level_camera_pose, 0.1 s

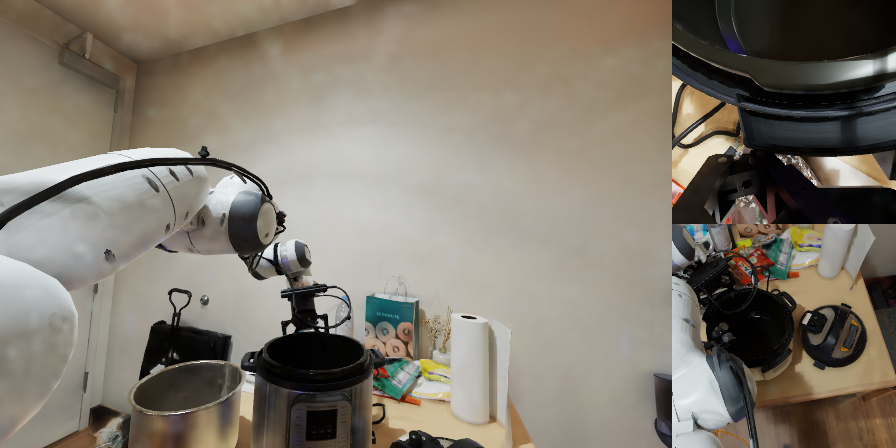R -66 316 811, 21 90 -37, -97 16 -16, 70. Camera 487, 0 -8 100, 100 -4 0
R483579453521590463403516484070

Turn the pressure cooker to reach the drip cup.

R484579453525589461403519483070
